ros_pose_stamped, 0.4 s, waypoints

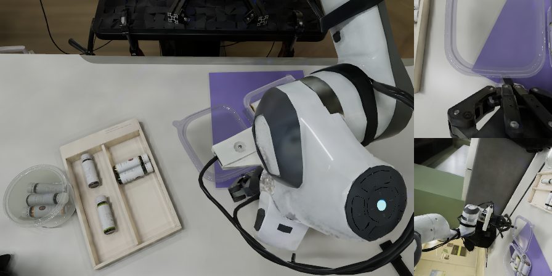R 610 43 55, -41 -20 -89, -46 89 1, 0. Camera 812 -48 617, -46 1 -89, 1 100 1
pose: {position: {x: 0.6096, y: 0.0428, z: 0.0554}, orientation: {x: 0.229, y: -0.945, z: 0.051, w: 0.227}}
gripper: {position: 0.0005}

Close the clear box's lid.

pose: {position: {x: 0.5841, y: 0.0610, z: 0.1536}, orientation: {x: 0.231, y: -0.942, z: 0.055, w: 0.236}}
gripper: {position: 0.0000}
